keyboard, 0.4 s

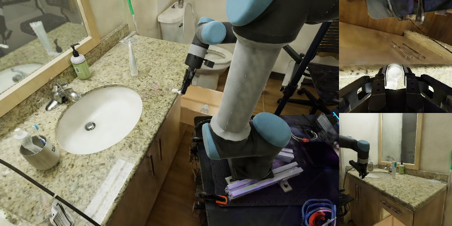R 66 561 661, -32 84 -43, -2 -46 -89, 25. Camera 618, 0 74 67, 100 0 0

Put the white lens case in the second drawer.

> d42 r4 w12 k2 e8 j3 x25
